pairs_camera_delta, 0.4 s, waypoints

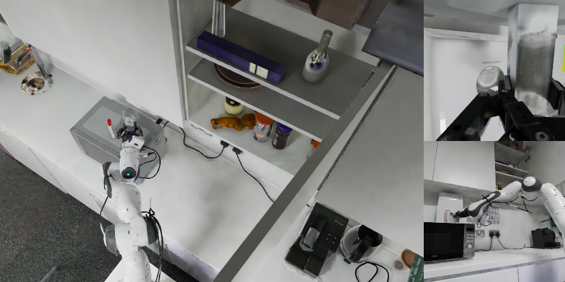R -434 -91 1854, -14 -72 68, -99 13 -7, 44. Camera 1862, 1 -53 -85

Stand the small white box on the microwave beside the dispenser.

position x=+0 y=+3 z=+4 rotation rx=-0.7 ry=-0.3 rz=+0.2 grip=+30
